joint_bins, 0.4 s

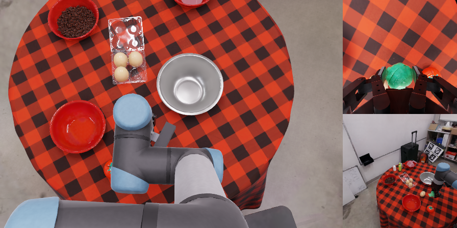R joints -196 -68 135 -157 -90 114, 433 16 99, 0 0 -100, -77 64 0, 50. Camera 199 -6 1083, 29 -7 -95, -24 -97 0

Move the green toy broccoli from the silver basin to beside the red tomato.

127 132 127 125 128 128 28
